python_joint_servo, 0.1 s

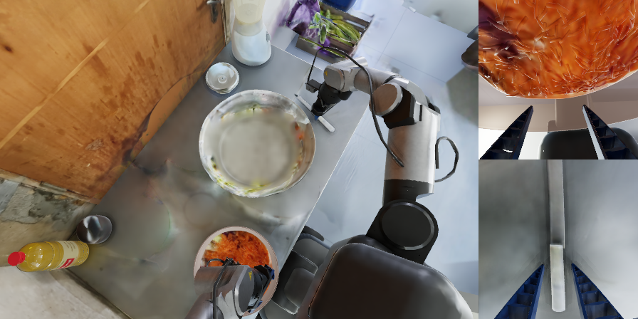R joints 107 -130 -58 -55 36 -52 69, 255 -616 17, -2 2 -100, -32 -95 -1, 37. L joints 47 179 53 -126 -30 -39 -145, 132 70 115, -43 -3 -90, 1 -100 3, 70. Camera 281 -10 965, 16 -26 -95, -85 -53 0
right.servo_j([1.870, -2.273, -1.014, -0.954, 0.621, -0.909, 1.196])
right.gripper.move(0.037)
left.servo_j([0.823, 3.126, 0.918, -2.197, -0.524, -0.689, -2.538])
left.gripper.move(0.070)

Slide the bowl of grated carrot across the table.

right.servo_j([1.867, -2.272, -1.014, -0.958, 0.622, -0.906, 1.201])
right.gripper.move(0.038)
left.servo_j([0.823, 3.128, 0.916, -2.200, -0.523, -0.694, -2.540])
